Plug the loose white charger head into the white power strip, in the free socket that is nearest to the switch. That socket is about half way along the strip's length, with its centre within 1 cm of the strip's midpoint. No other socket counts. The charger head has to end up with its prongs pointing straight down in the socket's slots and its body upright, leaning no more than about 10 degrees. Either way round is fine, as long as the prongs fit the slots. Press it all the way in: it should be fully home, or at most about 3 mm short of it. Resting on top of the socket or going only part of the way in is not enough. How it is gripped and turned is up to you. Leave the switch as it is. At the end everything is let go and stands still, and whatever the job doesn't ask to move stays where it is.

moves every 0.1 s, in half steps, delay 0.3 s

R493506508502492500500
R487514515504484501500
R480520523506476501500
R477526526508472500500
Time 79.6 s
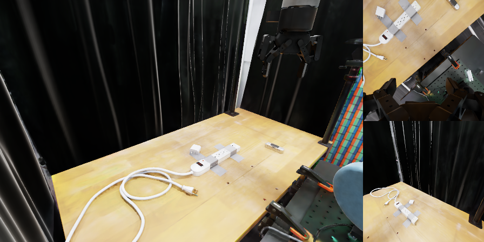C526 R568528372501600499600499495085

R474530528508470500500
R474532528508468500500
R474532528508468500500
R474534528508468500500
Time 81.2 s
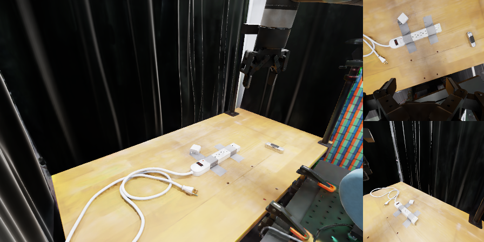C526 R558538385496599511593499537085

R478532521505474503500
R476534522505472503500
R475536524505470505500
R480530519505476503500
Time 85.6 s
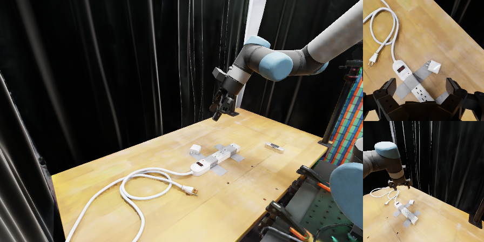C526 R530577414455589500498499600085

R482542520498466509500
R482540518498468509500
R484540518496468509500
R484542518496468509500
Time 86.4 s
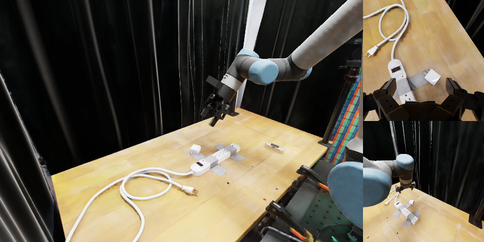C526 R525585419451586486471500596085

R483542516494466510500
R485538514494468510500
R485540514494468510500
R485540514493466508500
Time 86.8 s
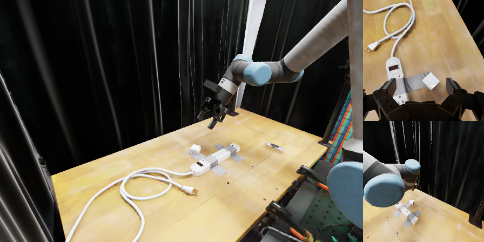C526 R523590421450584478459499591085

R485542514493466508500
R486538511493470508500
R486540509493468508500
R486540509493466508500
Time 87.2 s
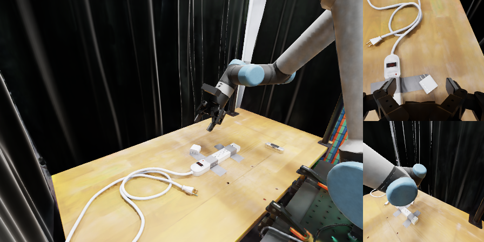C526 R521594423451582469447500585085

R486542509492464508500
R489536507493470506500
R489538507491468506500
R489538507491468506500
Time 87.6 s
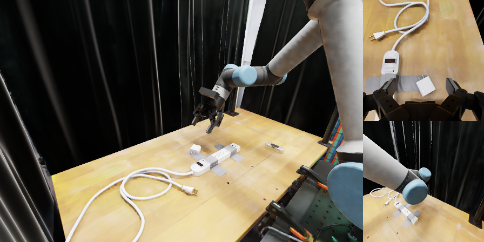C526 R520599425453579461436500577085

R489538507491468506500
R491536506493470506500
R493536506493470506500
R493534504493472506500
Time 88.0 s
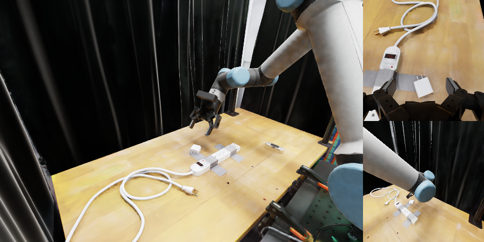C526 R518603426457577453426500568085

R495532503493474504500
R494528501493476504500
R496526501493478504500
R496524501495480503500
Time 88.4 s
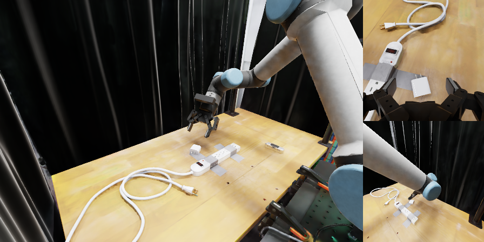C526 R517607427461575446419500558085

R496522499494484501500
R496522499496486501500
R498520498496490501500
R498518498496492501500
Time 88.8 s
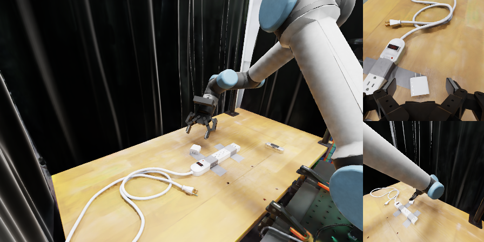C526 R517609428465573441414500551085

R498516498496494501500
R498516498498494500500
R498514498498494500500
R500514498
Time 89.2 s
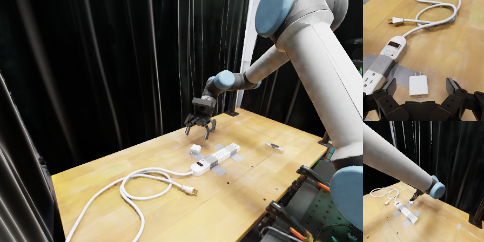C526 R517611428467572439412500547085

R500512498
R500512498498496500500
R500512498
R499512496498496500500
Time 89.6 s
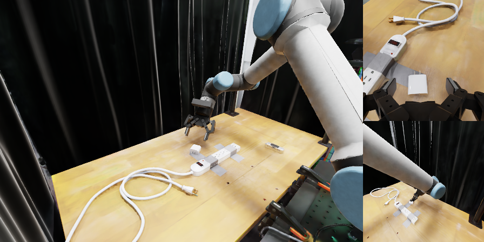C526 R516612428468572438411500546085

R499512496498494500500
R499512496
R499512496
R500512498498496498500
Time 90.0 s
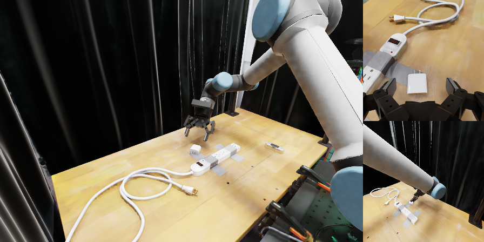C526 R516613429469572438410499544085

R500512498
R500510498
R499508496
R499506496
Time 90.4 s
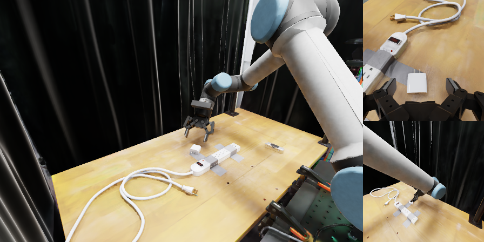C526 R516614429470571437410500543085

R499504496
R499504496
hold
hold
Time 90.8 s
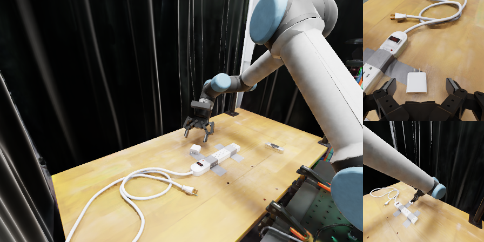C526 R516615429470571436409500542085

hold
hold
hold
hold
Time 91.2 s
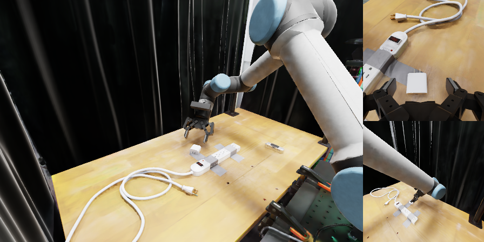C526 R516615428471571436409501542085

R506506499500498502490
R510512498500498502490
R514518497500498500490
R516522497
R516522498
R511522495498500500493
R507520494498500500493
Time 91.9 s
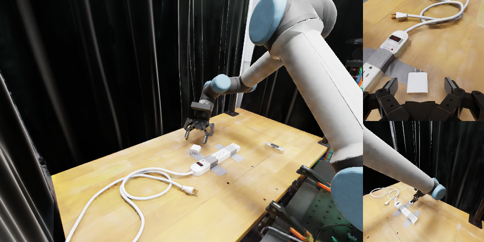C526 R517616428471571436409500541075

R504520491498500500493
R502518491
R500518492
R498516492
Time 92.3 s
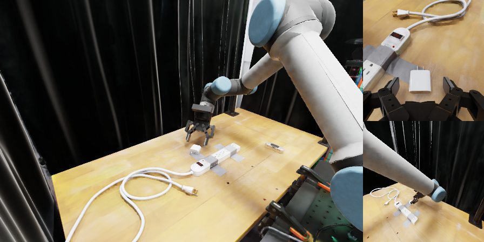C526 R518619428471571435409500541071

R498514492
R498512492
R498512492
R498512492
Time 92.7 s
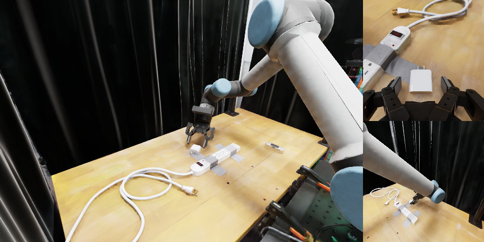C526 R518621427471571435409500541068

R498510492
R498510492
R498510492
R498510492
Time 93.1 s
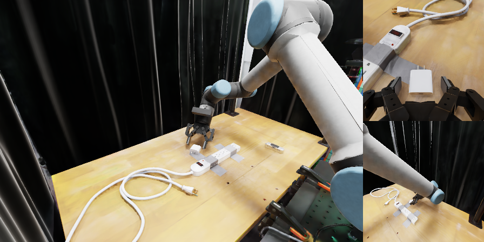C526 R517622426471571435409500541068

R498508492
R499508494
R497508495500502500495
R497508495500502500495
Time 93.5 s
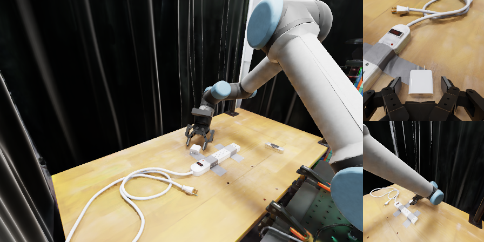C526 R517623426471571435409500541068

R496508493500502500495
R498508492
R498508492
R499506494
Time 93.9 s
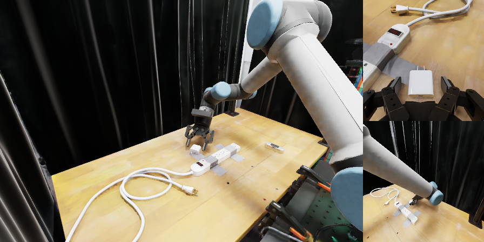C526 R517623425471571436409500541065

R499506496
R499504496500500500460
R500502498500500500460
R500502498500500500460
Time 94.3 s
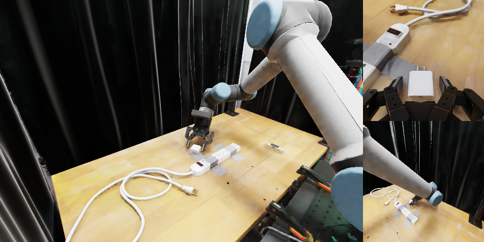C526 R517624425471571436409500541063

hold
R500500500500500500460
R500500500500500500460
R500500500500500500461
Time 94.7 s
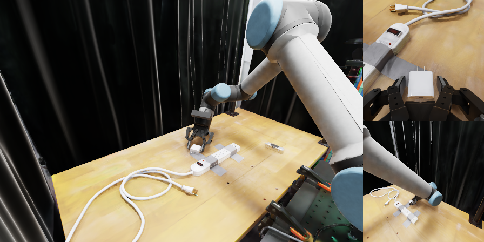C526 R517624425471571436409500541040

R500500500500500500461
R500500500500500500461
hold
hold
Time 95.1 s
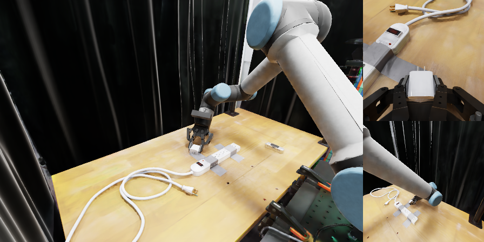C526 R517624424471571436409500542039

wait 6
R502488500505502497490
R502478500511504493490
R504466499517506492490
R504458499520506489490
R506452501526508488490
R508448498530510485490
R510448498533510484490
R514448497537512482490
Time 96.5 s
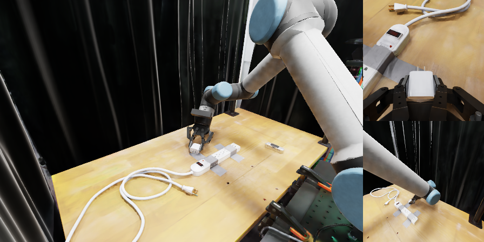C526 R517621424472576441410501544039

R515448495539512481490
R515452495537512482490
R519454494538512479490
R523456491540512477490
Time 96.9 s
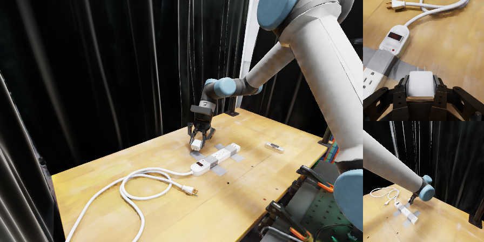C526 R519616423475585453412501547039

R521460491536512480490
R524462489538512477490
R526462488538514477490
R524468489534512480490
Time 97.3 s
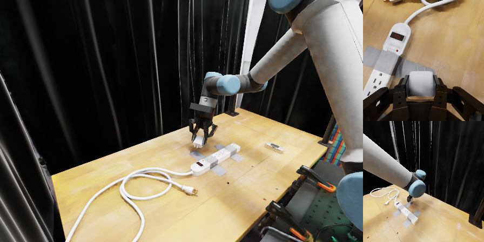C526 R521612422482593468414501552039

R528468488536512478490
R530470485539514475490
R526474488534512478490
R530476485536512476490
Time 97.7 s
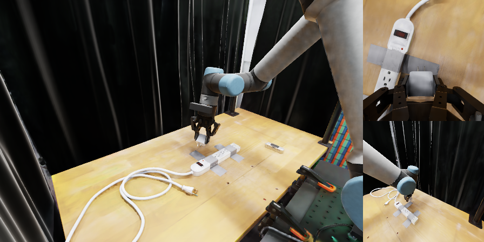C526 R524608420489598482417501556039

R531478483537514473490
R528482486532512479490
R530484485535512474490
R533486482537514471490
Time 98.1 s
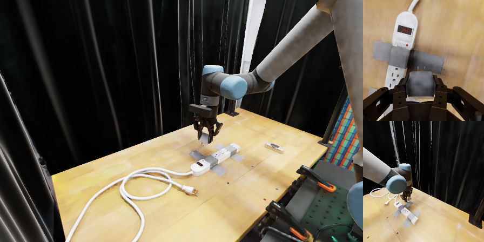C526 R527606418499600497420501560039

R526488488530510477490
R528490486533512474490
R528492486533512474490
R524492489530510477490
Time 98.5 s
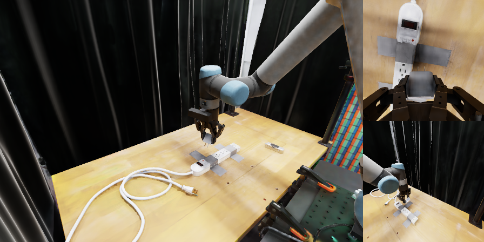C526 R531605416510599510424501564039

R524494489531512475490
R524498489531512473490
R522502489529512473490
R522506489527512474490
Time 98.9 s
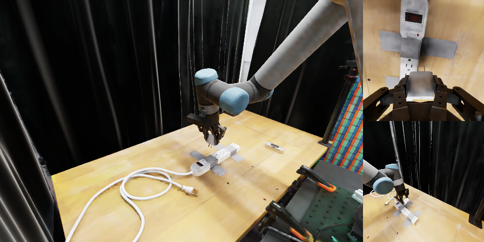C526 R534605414521595522427501568039

R520508489527510474490
R518508490525510476490
R515508493522508479490
R513508493520508479490
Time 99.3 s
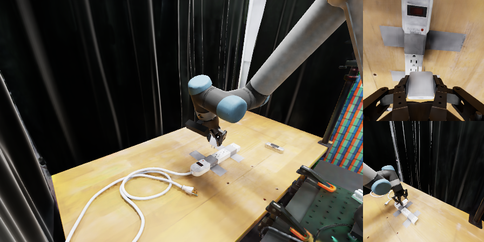C526 R537606412533589531430501571039

R511508495518508482490
R509508496516508482490
R508508498516506482490
R506506499515506484490
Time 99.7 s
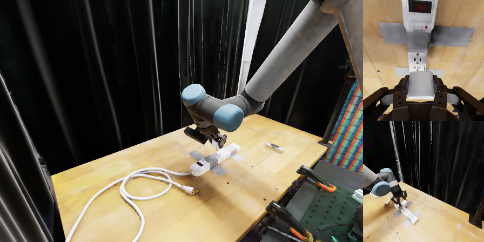C526 R539607411542583538433501574039

R504506499513506487490
R502506502510504490490
R502504502508504492490
R500504502507502494490
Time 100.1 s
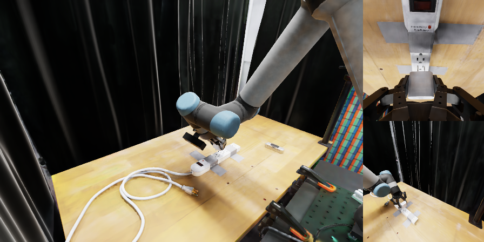C526 R540608410549577541435501576039

R500504502505502495490
R500504502505502495490
R498504502
R499504504
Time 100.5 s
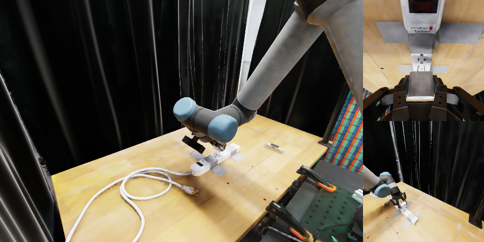C526 R540609410552574543436500577039

R499504504503502497490
R499504504
R498504502503502497490
R498506502
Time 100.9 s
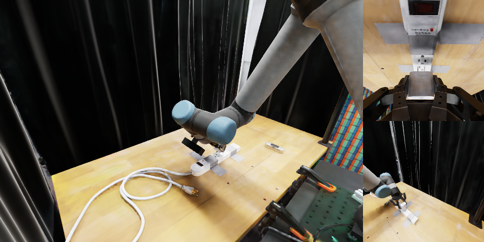C526 R541610410553572544436501577039

R498504502503502497490
hold
hold
R499498504
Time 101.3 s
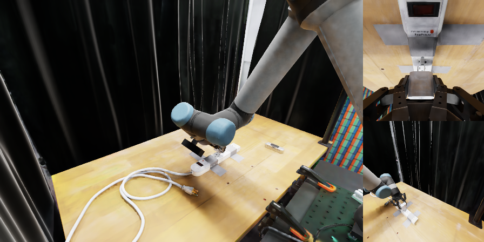C526 R541611410554571544437501578039

R499498504
R499496504
hold
hold
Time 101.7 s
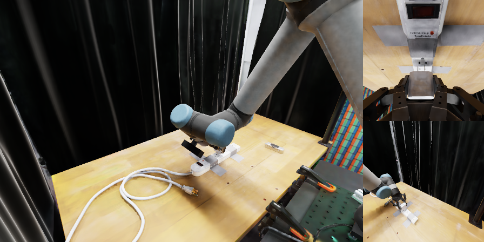C526 R541611410555571544437500578039

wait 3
R500502500
R500504500
R500506500
R500508500
R500510500
R500510500
R500510500
R500510500
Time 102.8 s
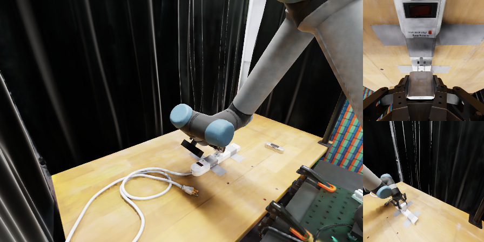C526 R541611411555571544437500578039

R500508500
R500510500
R500510500
R502510500
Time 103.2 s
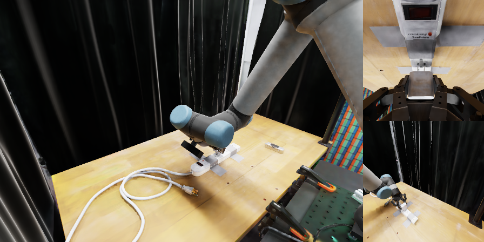C526 R541612411555571544437500578039

R502510500
R502510500
R502510500
R502508500
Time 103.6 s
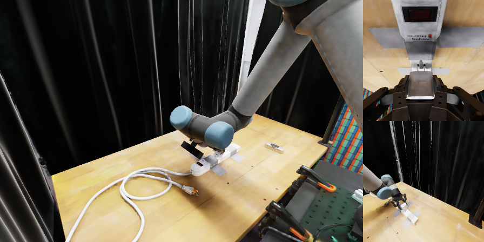C526 R540613411555571544437500578039

R502506500
R502506500
R502504498
R500504498
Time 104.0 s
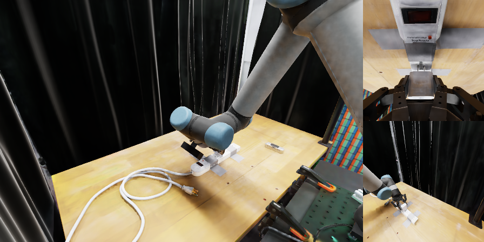C526 R541614411555571544437500578039

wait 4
R500504500
R500506500
R500508500
R500508500
R500510500
R500510498
R500510498
R500510498
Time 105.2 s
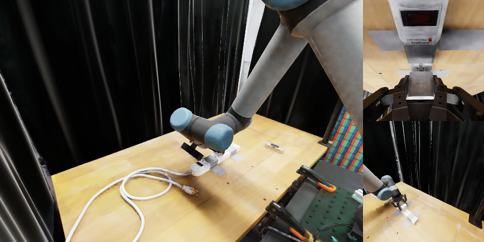C526 R541615411555571544437500578039

R500510500
R500508500
R500510500
R500510500
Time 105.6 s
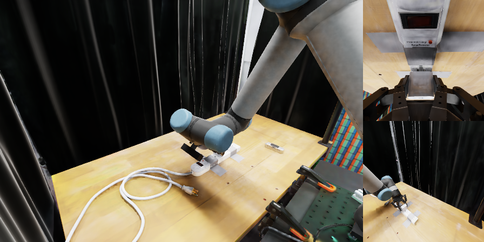C526 R541616411555571544437500578039

R500508500
R500508500
R500508500
R500506500
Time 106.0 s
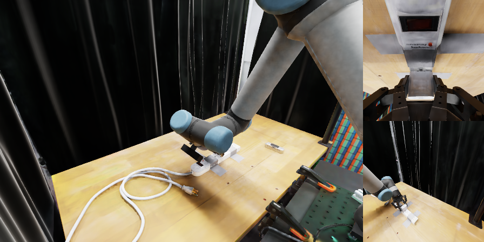C526 R541617411555571544437500578039

R500504500
hold
hold
R500502500500500500524
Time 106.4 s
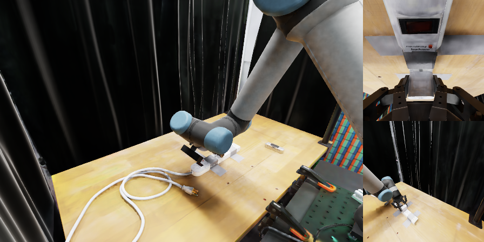C526 R541617411555571544437500578039

R500500500500500500524
R500500500500500500524
R500500500500500500524
R495490495500500500529
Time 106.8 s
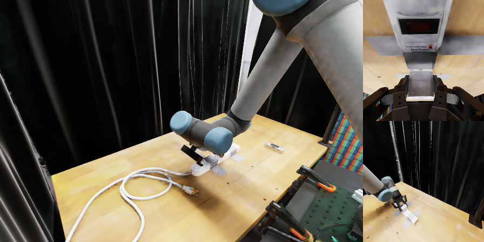C526 R541617411555571544437500578039

R490480492500500500516
R487470489500500500505
R483460487500498500514
R481456488500498500512
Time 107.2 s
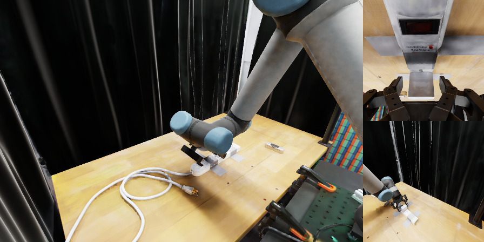C526 R540617410555571544437500578063

R479452486500500500509
R477450487502500502509
R477450487502500502505
R477452489
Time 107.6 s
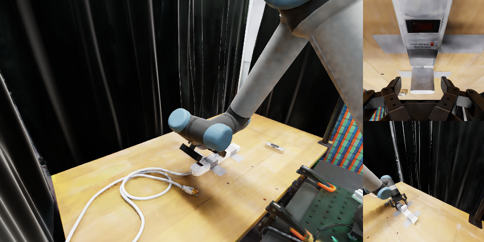C526 R539613409556571544437501578073

R477452489502500502507
R477452487502500502508
R477452487500500502507
R476450485500500502507
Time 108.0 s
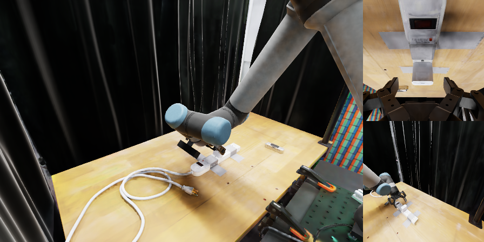C526 R537609407556570544437501578077

R476450485
R476450485
R481460490
R486470493
